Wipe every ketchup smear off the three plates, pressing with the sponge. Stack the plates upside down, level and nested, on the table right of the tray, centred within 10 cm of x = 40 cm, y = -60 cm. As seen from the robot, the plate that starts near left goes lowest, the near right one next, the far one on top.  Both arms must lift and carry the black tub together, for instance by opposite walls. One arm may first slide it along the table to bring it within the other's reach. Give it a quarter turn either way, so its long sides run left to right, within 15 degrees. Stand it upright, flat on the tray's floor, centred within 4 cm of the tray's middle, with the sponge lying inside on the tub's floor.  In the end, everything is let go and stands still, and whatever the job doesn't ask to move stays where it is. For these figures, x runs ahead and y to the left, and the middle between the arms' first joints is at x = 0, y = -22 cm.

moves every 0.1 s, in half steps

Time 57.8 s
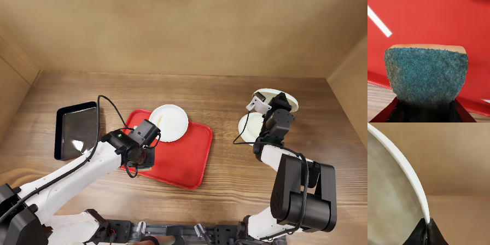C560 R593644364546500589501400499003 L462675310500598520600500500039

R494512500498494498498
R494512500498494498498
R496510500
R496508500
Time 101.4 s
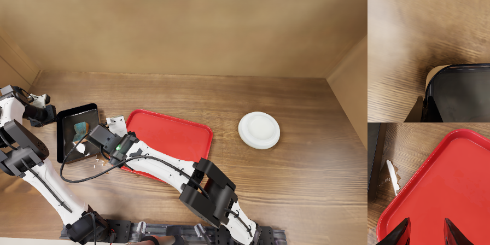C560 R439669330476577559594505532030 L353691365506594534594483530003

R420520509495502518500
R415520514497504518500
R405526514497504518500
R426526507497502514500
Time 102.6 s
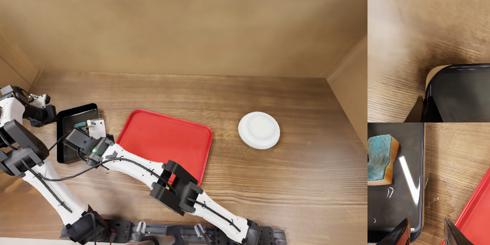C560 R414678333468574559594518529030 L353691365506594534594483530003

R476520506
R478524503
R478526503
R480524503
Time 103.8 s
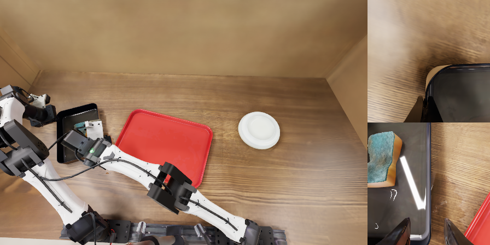C560 R411682334468575558594518529030 L353691365506594534594483530003

hold
hold
hold
hold
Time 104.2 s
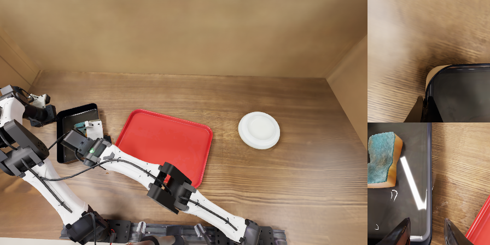C560 R410682334468574558594518529030 L353691365506594534594483530003

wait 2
R498508500
R496516502
R492530507
R491538509
R493536509
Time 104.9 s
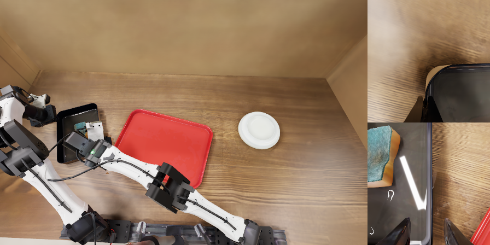C560 R409686334468575558594518529030 L353691365506594534594483530003

R495528510
R495518510
R495512512
R497512512
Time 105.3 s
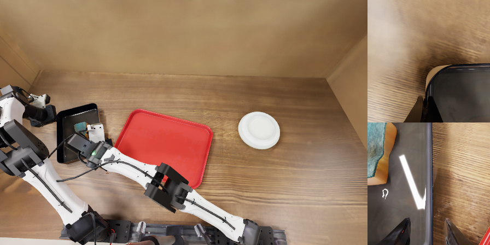C560 R408690335468575558594518529030 L353691365506594534594483530003

R499512512
R499514514
R499514514
R501510514
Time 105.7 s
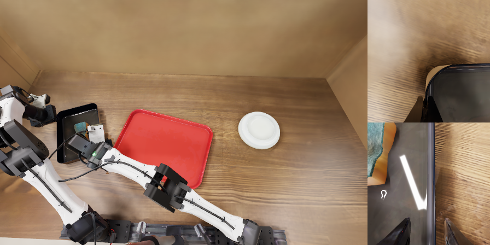C560 R407693335467575558594519529030 L353691365506594534594483530003

R505506512
R505500512
R505502510
R505502510
R507502512
R505502508
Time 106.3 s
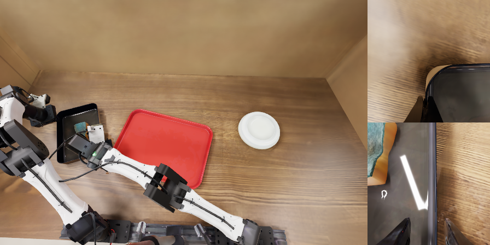C560 R407693335467574558594519530030 L353691365506594534594483530003

R504502506
R506504506
R504504504
R504504504
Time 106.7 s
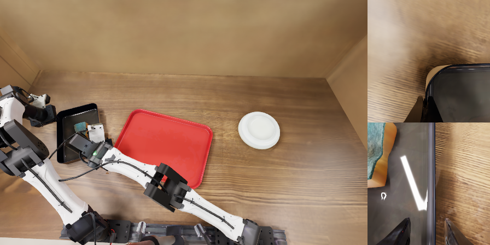C560 R407693336467574558594519530030 L353691365506594534594483530003

R502504500
hold
hold
hold
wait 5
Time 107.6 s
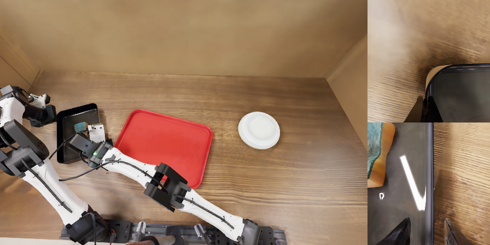C560 R407693336467574558594519530030 L353691365506594534594483530003

hold
hold
R500498500500500500470
R500498500500500500470
R502504498500500498490
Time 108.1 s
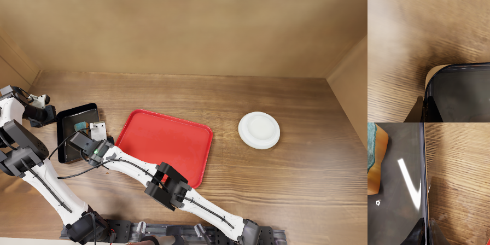C560 R409692338469574560595518526005 L353691364506594533593483531003

R493506488 L498502504
R493506488498494500500 L498502504
R493506488498494500500 L498502504
R497498488 L500492502
R499488488 L502484500
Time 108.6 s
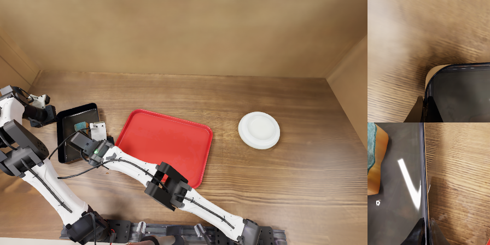C560 R409692338469574560595518526005 L353691364506594533593483531003

R503466484 L506462498
R507444482 L510440495
R523420484500490500496 L521414489502498502498
R533394490502486504496 L529388490506494504498
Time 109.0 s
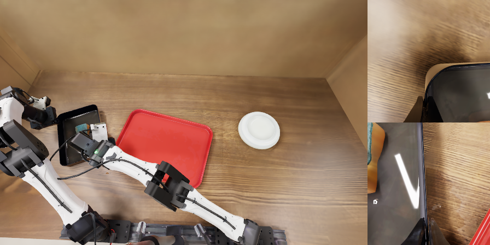C560 R412692335471577557595515529005 L356691360509596527592482534003

R552384503505480508496 L543378489512486505498
R561378516507474510496 L552368497521480509498
R564378528509472511497 L556364504525478510498
R570386533511472511497 L565374508527476508498
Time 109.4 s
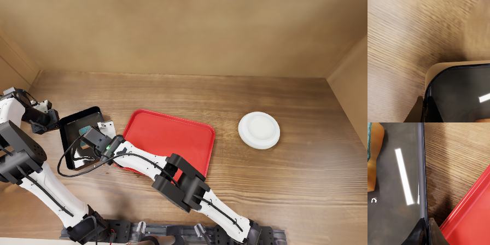C560 R423687334465579550590515540004 L364685352506597522588485545003

R575398535511470511497 L569390505527474508498
R578408533511470511497 L572402497527472508498
R550412525511478513497 L549408509525480508498
R548414525511478513497 L549408507525480508498
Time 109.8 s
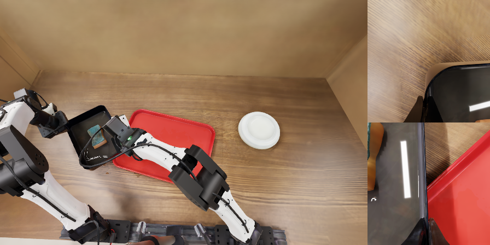C560 R435684337458580544584515552004 L374683347501597523581486556003

R556418528511476515497 L556414502527478508498
R572420529511470513497 L570418493525472508498
R548416527513478515497 L551416511527480508498
R546418529515478515497 L551418513527480508498
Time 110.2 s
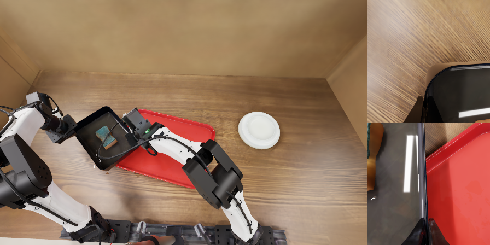C560 R446684340452580537576517563004 L384681341497597522573487567003

R550424529513478515497 L554426504527478508498
R566428528513472513497 L568432495525474508498
R546424525513480513497 L549428511527482508498
R542424525515480513497 L549430511527482508498
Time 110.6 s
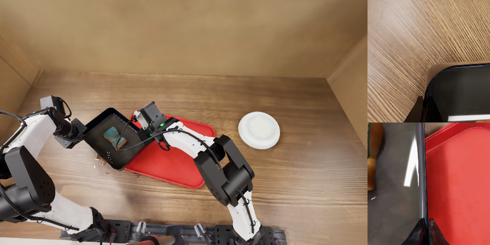C560 R456684342447579530567518572004 L394681336493597522564488576003

R548428525513478513497 L556436504525480508498
R562432524513474513497 L572442497522476507498
R544430523513482513497 L551440511524482506498
R542430521515482511497 L549444509524482506498
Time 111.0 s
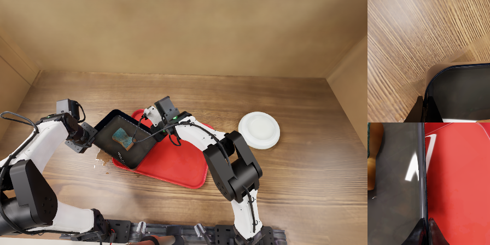C560 R465685344443579522558519579004 L404681331489597520555489583003

R546434521515478511497 L556448502524480506498
R556436524513474511497 L570452497524476506498
R538432524515480513497 L549448509524482506498
R532432526517480515497 L547452507522480507498
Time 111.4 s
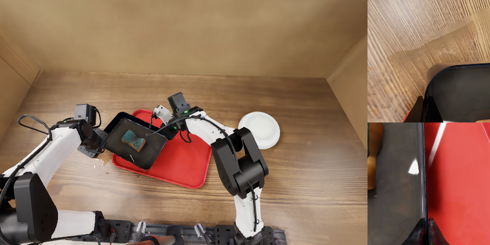C560 R474686345441580515550521584004 L415681326487597520547489587003

R534436528517476515497 L550454503522476507498
R542440529515470513497 L564462494522470507498
R524438530517476515497 L542460505522476507498
R516444533517474517497 L536464506523474509498
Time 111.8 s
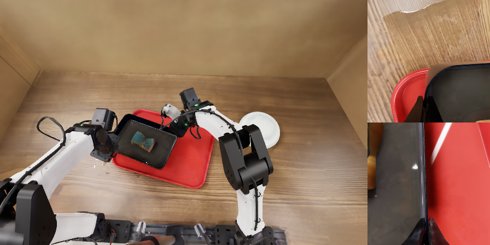C560 R483686347441580509542521588004 L427682322485597519539488591003

R520452531515472517497 L544470499521472509498
R530458530515468517497 L558474494521468509498
R516454527515476519497 L538470505521474509498
R514460527515476519497 L539480507521476509498
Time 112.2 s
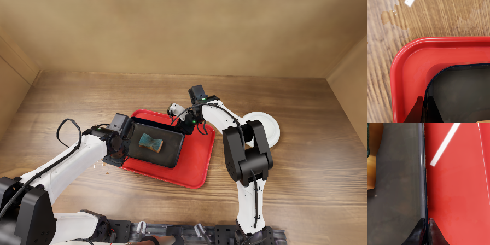C560 R490688349439579503531521593004 L436683318481597518528488595003

R520468527513474517497 L548492503518474507498
R528476526513472515497 L560500498516472505498
R524488524513474517497 L552512501516474505498
R516494525515478517497 L542518505516476507498
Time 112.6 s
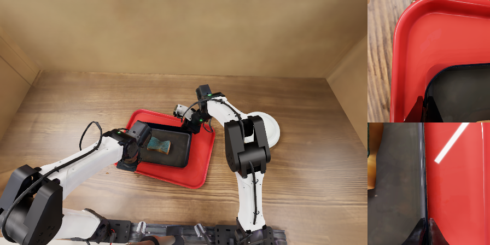C560 R496692350439579495521522595004 L446687314478596515518488598003

R502492524515484517497 L521518513516482507498
R497500518513488515497 L509520517514488505498
R493506509507492514497 L499514518512494505498
R492510503503492514497 L495510516510498505498
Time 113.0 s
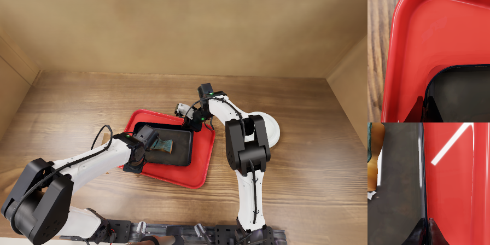C560 R497692352438578497518517597004 L448691314476596518513485598003

R494510500501492514497 L495508514508498505498
R494510500501492514497 L495508514508498503498
R494510500503492514540 L497508512506498504540
R494510500503492512540 L497508512506498504540
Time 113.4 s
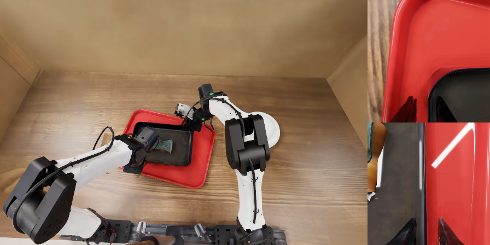C560 R496693352436577496515517597031 L447693313474595517513487598029

R498506500501496508524 L501498516508498501525
R500492504500500506500 L510482527514498495500
R502494504 L510482523512498495500
R504496504 L509484519510498495500
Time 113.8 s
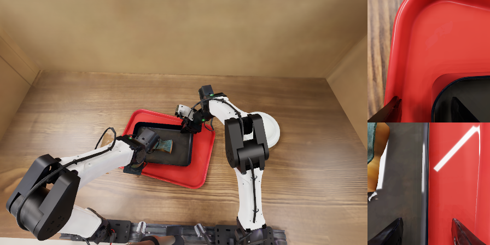C560 R496694352433574495512518598043 L447694313472595518513486598042

R502498504 L509484517508498495500
R502490504 L509476513508498495500
R504484504 L509470513506498496500
R509464507 L509456507
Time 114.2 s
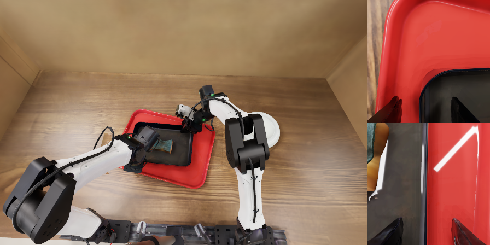C560 R496694352433574494513519597043 L448691315474594520513483598043

R513442511 L508446501
R515416513506500500500 L508428499
R519398511510500501500 L508414501
R522390495512500501500 L500410496
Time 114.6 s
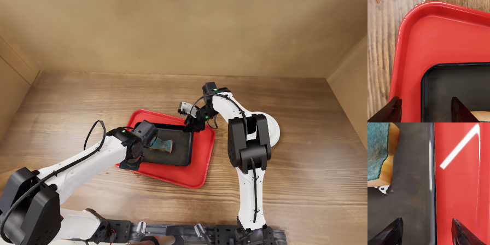C560 R500688350434575490514525596043 L447679314473594519512484598043

R525380484516500503500 L491412493
R517396487518498503500 L489440493
R511426485514498503500 L492464499
R507460480506498500500 L492480497
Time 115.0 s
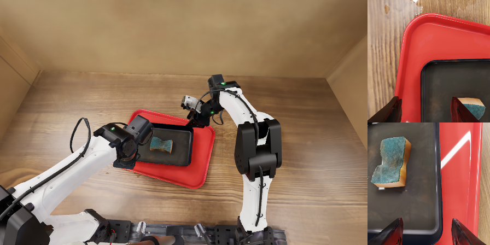C560 R502676350433574495514518597043 L446670313474594521512481597043

R506472476 L488484495
R507470482 L492484499
R505464488506500500500 L494486500
R505464492508500499500 L498490502
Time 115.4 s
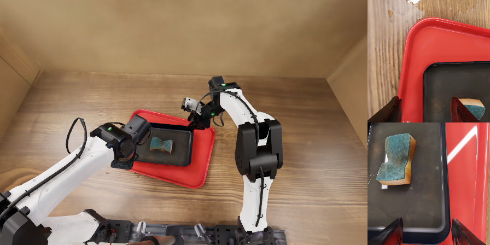C560 R503676348433574494513520597043 L445668312474594521512481597043

R503466492508500499500 L498492502
R504468494506500500500 L498494502
R504468494 L498494500
R502474498506500500500 L498494500
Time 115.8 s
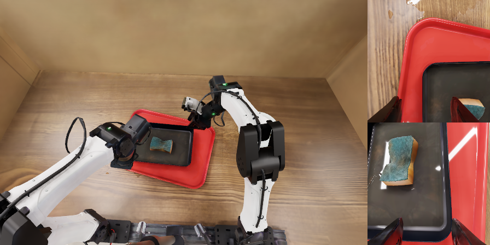C560 R503674347433574495513518597043 L445668312474594521512481598043

R502484498 L498496500
R502496498
R502504498
R502506498
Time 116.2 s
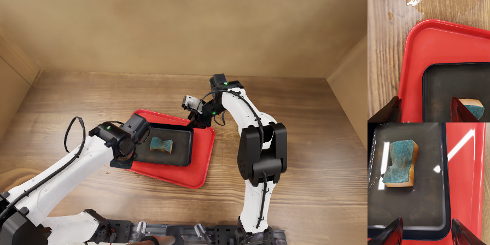C560 R503672347433574496513517598043 L445668312474594521512482598043

R502506498
R502504500
hold
hold
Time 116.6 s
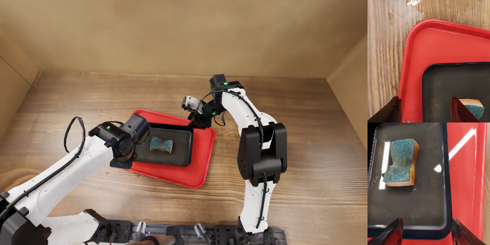C560 R503672347433574496513517598043 L444668312474594521512482597043

hold
hold
hold
hold
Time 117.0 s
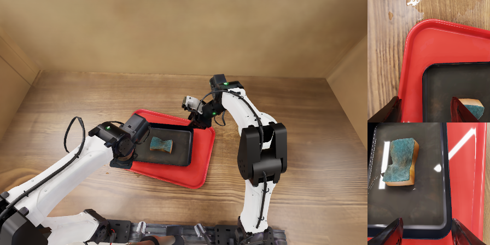C560 R503672347433574496513517598043 L445668312474594521512482598043

hold
hold
hold
hold
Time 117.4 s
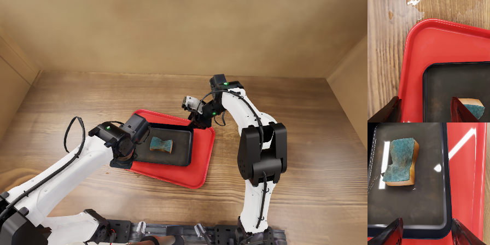C560 R503672347433574496513517598043 L445668312475594521512482598043

hold
hold
hold
hold
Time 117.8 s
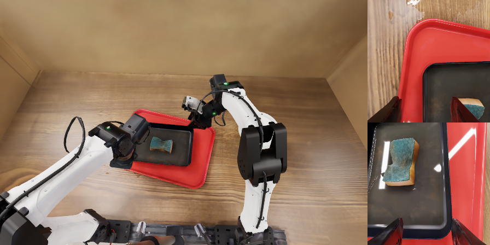C560 R503672347433574496513517598043 L445668312475594521512482598043

done
